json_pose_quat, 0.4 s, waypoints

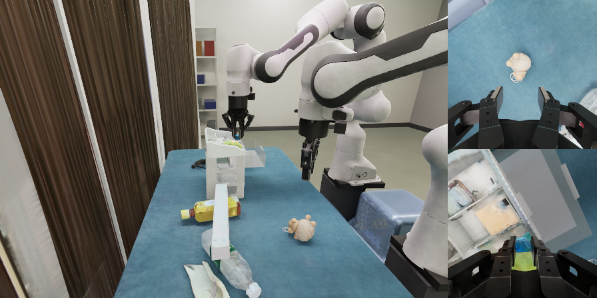R 516 -166 257, -1 0 -100, -90 43 1, 20. L 337 145 236, 0 0 -100, 50 87 0, 45. Camera 582 743 521, -1 -94 -34, -100 1 -1
{"right": {"position": [0.516, -0.166, 0.257], "rotation": [0.004, 0.535, -0.845, -0.004], "gripper": 0.020}, "left": {"position": [0.337, 0.145, 0.236], "rotation": [0.002, -0.259, -0.966, 0.000], "gripper": 0.045}}

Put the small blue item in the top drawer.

{"right": {"position": [0.476, -0.162, 0.253], "rotation": [0.003, 0.269, -0.963, 0.002], "gripper": 0.000}}
